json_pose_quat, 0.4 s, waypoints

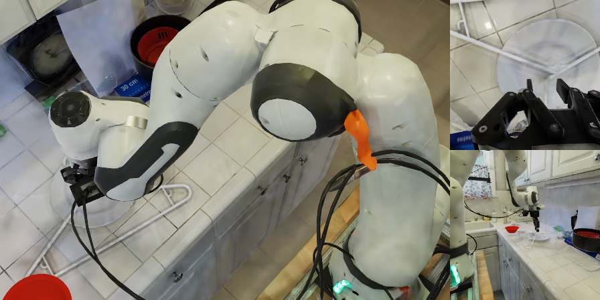R 555 256 81, 15 -2 -99, 32 95 3, 44. Camera 14 410 1077, 33 -35 -87, -73 -69 0
{"arm": {"position": [0.555, 0.256, 0.081], "rotation": [0.075, 0.163, 0.984, 0.003], "gripper": 0.044}}

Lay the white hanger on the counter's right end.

{"arm": {"position": [0.564, 0.255, 0.069], "rotation": [0.080, 0.167, 0.983, -0.014]}}
